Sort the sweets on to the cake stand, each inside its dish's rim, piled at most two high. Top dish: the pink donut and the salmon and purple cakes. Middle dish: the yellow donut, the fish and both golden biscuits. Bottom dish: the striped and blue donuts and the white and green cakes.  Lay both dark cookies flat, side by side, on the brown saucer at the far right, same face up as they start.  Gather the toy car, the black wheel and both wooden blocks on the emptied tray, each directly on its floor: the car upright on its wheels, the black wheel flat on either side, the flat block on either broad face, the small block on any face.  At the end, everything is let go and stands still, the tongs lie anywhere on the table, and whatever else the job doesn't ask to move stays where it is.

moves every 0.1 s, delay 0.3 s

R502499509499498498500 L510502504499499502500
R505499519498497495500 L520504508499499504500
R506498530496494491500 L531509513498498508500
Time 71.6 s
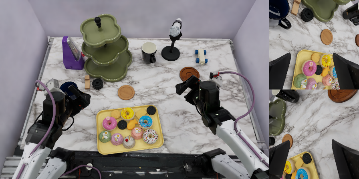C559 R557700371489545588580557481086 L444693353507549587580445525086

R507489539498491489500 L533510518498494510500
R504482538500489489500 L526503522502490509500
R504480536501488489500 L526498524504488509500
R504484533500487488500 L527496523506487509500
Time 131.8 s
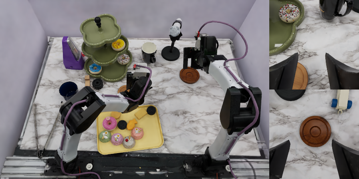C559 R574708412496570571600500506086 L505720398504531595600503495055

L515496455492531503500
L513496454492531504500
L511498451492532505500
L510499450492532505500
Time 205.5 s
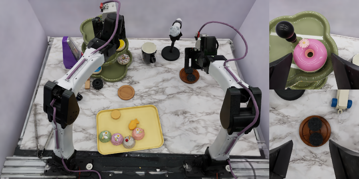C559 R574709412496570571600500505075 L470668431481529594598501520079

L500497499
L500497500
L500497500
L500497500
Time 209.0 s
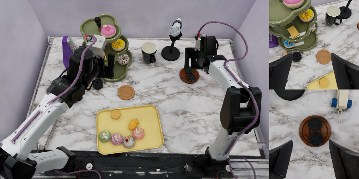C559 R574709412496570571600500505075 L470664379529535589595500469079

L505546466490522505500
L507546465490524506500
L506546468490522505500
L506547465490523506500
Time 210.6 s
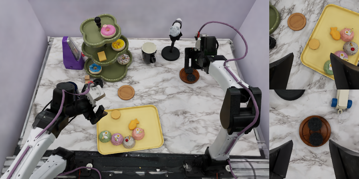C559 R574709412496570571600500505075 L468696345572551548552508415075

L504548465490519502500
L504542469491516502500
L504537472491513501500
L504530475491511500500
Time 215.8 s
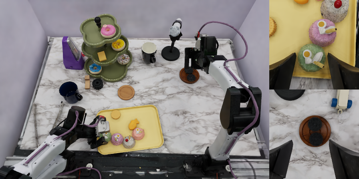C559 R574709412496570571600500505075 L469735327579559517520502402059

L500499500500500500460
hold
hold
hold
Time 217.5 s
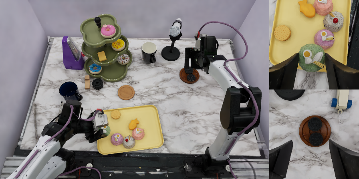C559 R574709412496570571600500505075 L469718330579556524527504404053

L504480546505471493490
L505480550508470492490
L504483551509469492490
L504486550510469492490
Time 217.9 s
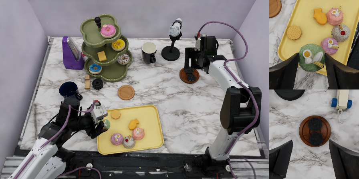C559 R574709412496570571600500505075 L469713335574555539547500412053

L502490549510468492490
L501493548511468492490
L500492548512467492490
L500490547513467492490
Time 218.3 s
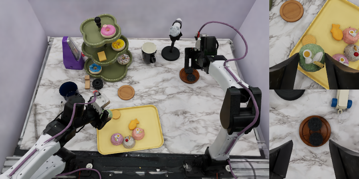C559 R574709412496570571600500505075 L471711346563550559568500427052

L499488547515467492490
L498487546516467492490
L497486545516467492490
L497484544517467492490
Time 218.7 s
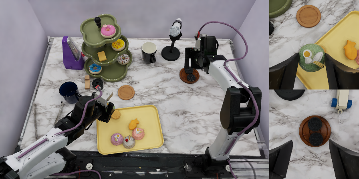C559 R574709412496570571600500505075 L472714357546547575585501447052

L498482544518467492490
L500478545519467492490
L502474546520467492490
L501474545520467492490
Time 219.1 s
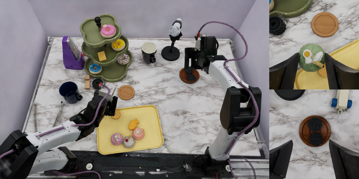C559 R574709412496570571600500505075 L472719367524543587596506471052

L500478544520467493490
L499482541519467494490
L499486540517467495490
L498489539516468496490
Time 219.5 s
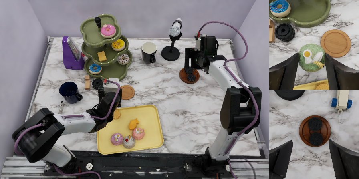C559 R574709412496570571600500505075 L473720378499534594600508498052

L498490536515470497490
L496493530513473498490
L492495524511476499490
L491495517509481500490
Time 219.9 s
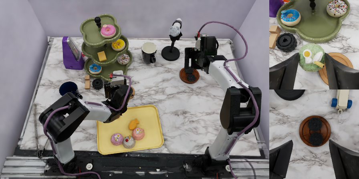C559 R574709412496570571600500505075 L475720391474524594597506525052

L490496513507484501490
L489498510505486501490
L491498510505488501490
L492499509504489501490
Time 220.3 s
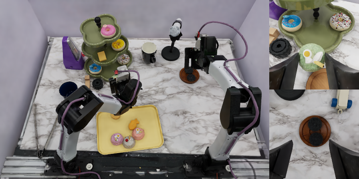C559 R574709412496570571600500505075 L476721399458517589591502542052

L493500508503490502490
L494500508503490502490
L494500507503490502490
L493500504502492502490
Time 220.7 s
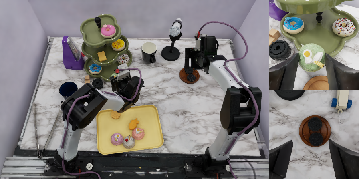C559 R574709412496570571600500505075 L476721402452514587587501548052

L492500501501493502490
L492499499501494502490
L493498499501495501490
L493497499501495501490
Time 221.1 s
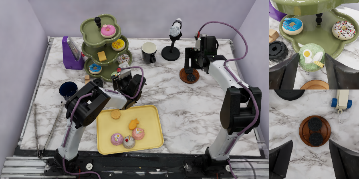C559 R574709412496570571600500505075 L476722405448512585585500552052

L493498499501495501490
L494497500501496501490
L496498500501497501490
L498500499
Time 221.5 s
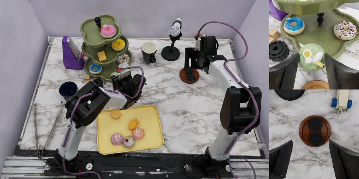C559 R574709412496570571600500505075 L475722404447512584584501554052

hold
hold
hold
hold
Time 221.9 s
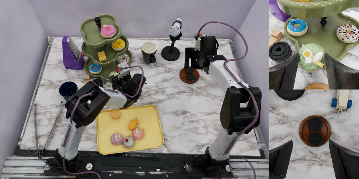C559 R574709412496570571600500505075 L474721404444511582582501557052

L494503511
L486506521
L481507528
L482507530
L493501523502503498490
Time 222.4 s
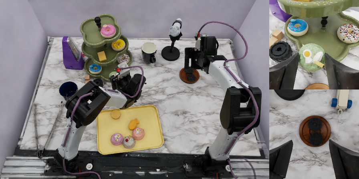C559 R574709412496570571600500505075 L473722405443511581582501557052

L499499520502505498490
L502499518502505498490
L501500517501505498490
L500504515501504499490
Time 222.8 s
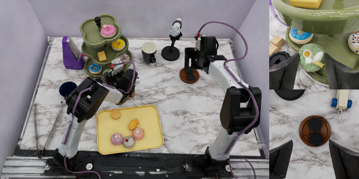C559 R574709412496570571600500505075 L464725412439511579579503561052

L500505512501504499490
L502506510501504499490
L504504508501504499490
L505502508502504498490
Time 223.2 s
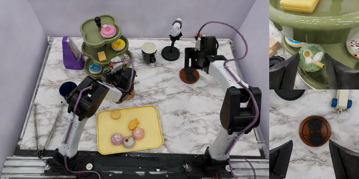C559 R574709412496570571600500505075 L464726415440511580580502560052

L505502507502504498490
L504503507502504498490
L504503506501504499490
L503501506501504499490
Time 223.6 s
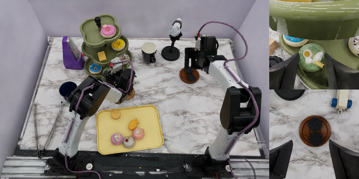C559 R574709412496570571600500505075 L463729416441511580580502559052

L504499506501504499490
L504498505501503499490
L504498505501503499490
L504498505501503499490
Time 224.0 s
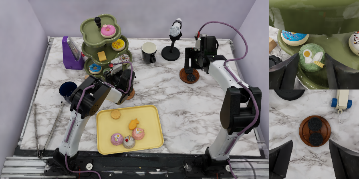C559 R574709412496570571600500505075 L463730417441511580581502559052

L504499504501503499490
L503499503
L502499502
hold
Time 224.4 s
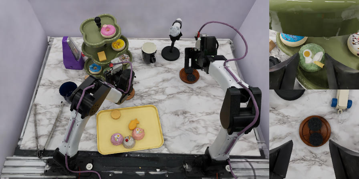C559 R574709412496570571600500505075 L464730418442511581582501558052

hold
hold
L499500499500500500517
L499500499500500500517
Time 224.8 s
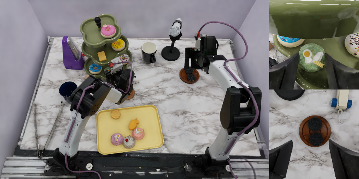C559 R574709412496570571600500505075 L465730418444510582583501556052

L499500499500500500516
hold
hold
hold
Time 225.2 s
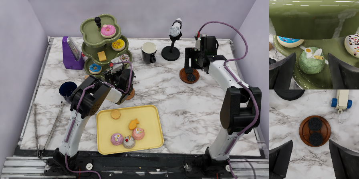C559 R574709412496570571600500505075 L465730418444510582583500556067

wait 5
L503493495
L507485491
L514480480
L520475470
L528471461500502498500
L530473457499504497500
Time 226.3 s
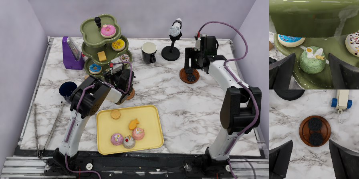C559 R574709412496570571600500505075 L464730417444511582583502556068

L524478459497504497500
L516485458494508496500
L511490454491513495500
L506496463492511496500
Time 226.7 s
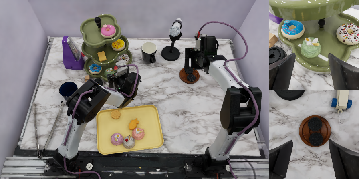C559 R574709412496570571600500505075 L474723407450513585586501551068

L509496465491515495500
L512498467490518494500
L511503459486522496495
L512500457486524495495
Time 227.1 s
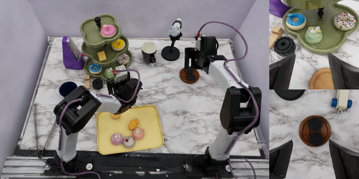C559 R574709412496570571600500505075 L475720397458520588590502543068

L513499458485525495494
L512503456484525496500
L510507454483526499500
L509510452483527501500
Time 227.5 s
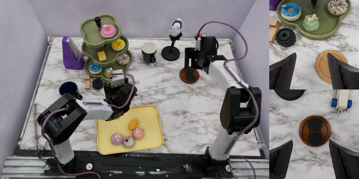C559 R574709412496570571600500505075 L476719386476531592597501525064

L507512453483525502500
L506512457485522503500
L506511463487519504500
L504512468489515504500
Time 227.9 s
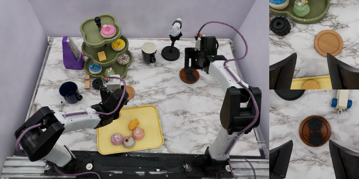C559 R574709412496570571600500505075 L477718374498543590600499503062

L503511473491512504500
L502510477493509503500
L502509480494508503500
L501507482495507503500
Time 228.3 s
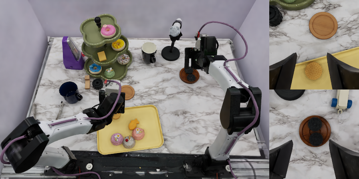C559 R574709412496570571600500505075 L478720366512552585599499487062

L501506483496506502500
L501505483497506502500
L501505484497505502500
L501504487497504502500
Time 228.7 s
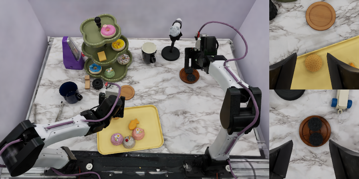C559 R574709412496570571600500505075 L478722361516556581598499481062

L501503491498503502500
L501503493498502502500
L501502494
L501502494
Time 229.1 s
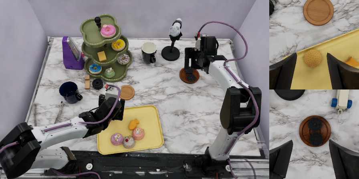C559 R574709412496570571600500505075 L478722358519558579597500477062

L502501494
L502501496
L501500498
hold
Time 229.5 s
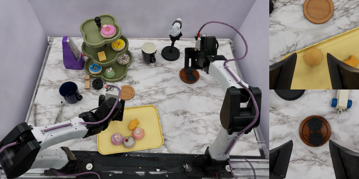C559 R574709412496570571600500505075 L478723358519559579597500476062

hold
hold
hold
L500505501
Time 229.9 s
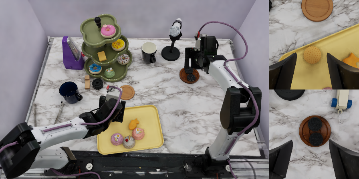C559 R574709412496570571600500505075 L478723357519560578597501475062

L500512502
L500518502
L501522502
L502515503
L504511504502500497500
L505508505503500497500
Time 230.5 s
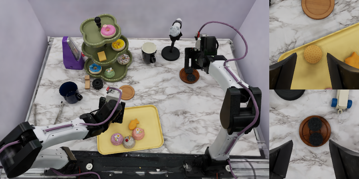C559 R574709412496570571600500505075 L477728356518561577597502475062

L504511505503500497500
L503510504
L503508504
L503506504
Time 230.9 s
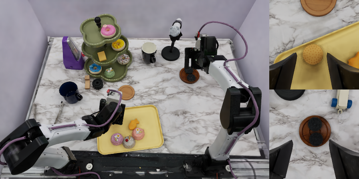C559 R574709412496570571600500505075 L477731356519560577597502475062

L503507504
L502509503
L502508503
L502505503
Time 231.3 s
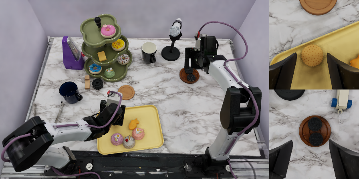C559 R574709412496570571600500505075 L478733356519560578597501475062

L501503503
L501502503
L501502502
L500503502
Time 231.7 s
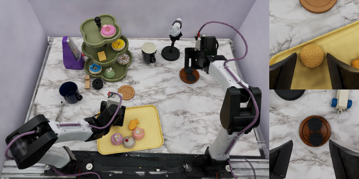C559 R574709412496570571600500505075 L478735356519559578597501475062

L500503502
L500503501
hold
hold
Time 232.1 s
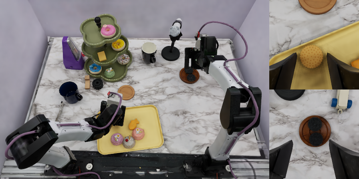C559 R574709412496570571600500505075 L478735357520559578597500475062

hold
hold
hold
hold
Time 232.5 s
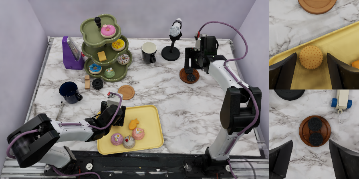C559 R574709412496570571600500505075 L478735357520558579597500475062

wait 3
L499500500499500501460
L499500500499500501460
L499500500499500501460
L499500500499500501460
